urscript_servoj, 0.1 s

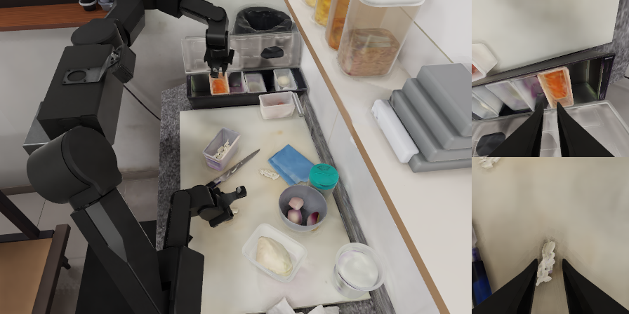R joints -29 37 80 -126 -48 -68 51, 300 -104 31, 42 24 -88, 25 -96 -14, 35. L joints 96 -72 -108 101 47 -73 -56, 330 415 180, 4 17 -98, -96 27 0, 19. Camera 266 -625 922, 7 64 -77, 99 -12 0
servoj([-0.5123, 0.6424, 1.4010, -2.1963, -0.8431, -1.1847, 0.8928]) # right
rq_move(166) # right
servoj([1.6769, -1.2651, -1.8825, 1.7588, 0.8223, -1.2674, -0.9788]) # left
rq_move(208) # left

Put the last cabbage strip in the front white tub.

servoj([-0.5093, 0.6373, 1.4003, -2.1848, -0.8499, -1.1719, 0.8914]) # right
rq_move(194) # right
rq_move(205) # left
